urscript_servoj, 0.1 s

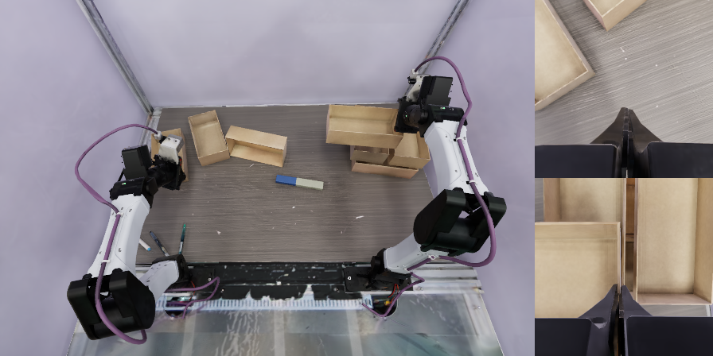R joints -12 92 88 -39 0 -3, 427 -389 228, 72 -14 -69, -15 -99 3, 3. L joints 11 62 47 -30 22 21, 298 305 155, 71 -25 -65, -33 -94 0, 0. Camera -113 16 856, 49 2 -87, 0 -100 -3
servoj([-0.2007, 1.6096, 1.5332, -0.6766, 0.0004, -0.0491]) # right
rq_move(248) # right
servoj([0.1844, 1.0787, 0.8152, -0.5163, 0.3884, 0.3592]) # left
rq_move(255) # left

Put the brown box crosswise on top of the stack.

servoj([-0.3422, 1.8579, 1.8068, -0.6841, -0.1609, -0.1526]) # right
rq_move(255) # right
